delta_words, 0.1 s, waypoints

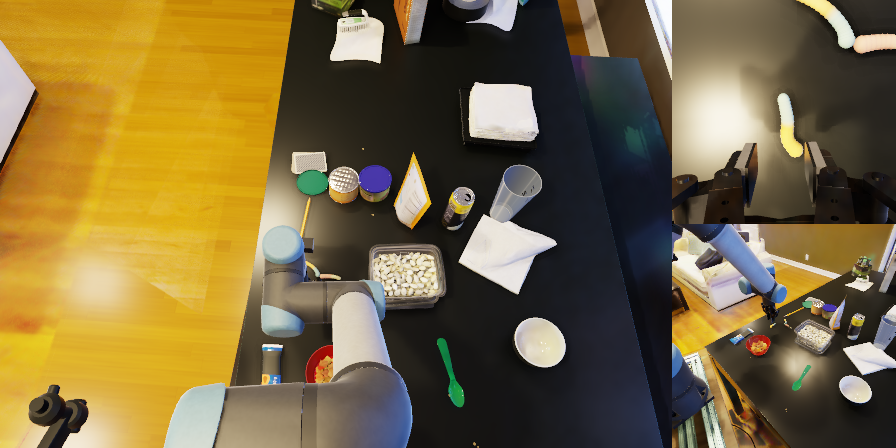R -100 1055 355, 0 100 0, 100 0 -7, 30. Camera 1116, 0 89 46, 100 0 0

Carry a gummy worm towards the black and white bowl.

R right 5 down 3 away 7 tipaway 0 open 1
